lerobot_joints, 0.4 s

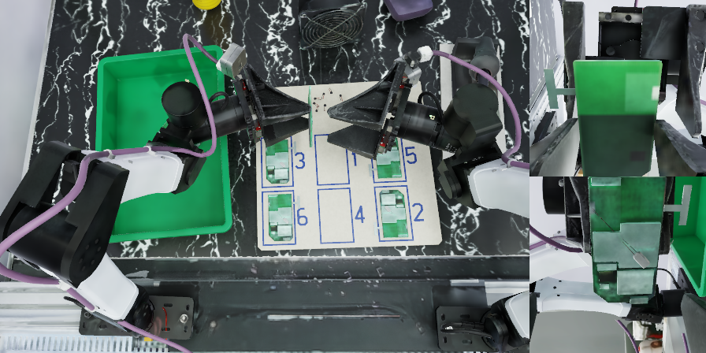R joints 19 99 34 62 -52 89, 295 -34 187, 31 95 -3, -3 -2 -100, 86. L joints -21 104 38 61 48 -89, 318 21 175, 35 -94 -5, 5 -4 100, 43. Camera 3 11 850, 29 9 -95, 4 -100 -8
{"right_j1.pos": 19.5, "right_j2.pos": 98.9, "right_j3.pos": 34.2, "right_j4.pos": 61.7, "right_j5.pos": -52.2, "right_j6.pos": 89.1, "right_grip.pos": 98, "left_j1.pos": -21.4, "left_j2.pos": 103.5, "left_j3.pos": 38.2, "left_j4.pos": 60.9, "left_j5.pos": 48.1, "left_j6.pos": -88.9, "left_grip.pos": 49}

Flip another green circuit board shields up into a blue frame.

{"right_j1.pos": 19.9, "right_j2.pos": 98.9, "right_j3.pos": 32.8, "right_j4.pos": 65.5, "right_j5.pos": -52.9, "right_j6.pos": 89.9, "right_grip.pos": 98, "left_j1.pos": -21.4, "left_j2.pos": 103.0, "left_j3.pos": 37.7, "left_j4.pos": 65.2, "left_j5.pos": 49.6, "left_j6.pos": -90.1, "left_grip.pos": 34}
